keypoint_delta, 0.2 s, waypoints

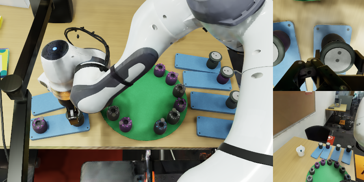R -160 802 396, 1 100 -2, 23 -2 -97, 61. Camera 877, 7 84 54, 100 -9 0

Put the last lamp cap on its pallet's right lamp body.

R507499498506498465488502542
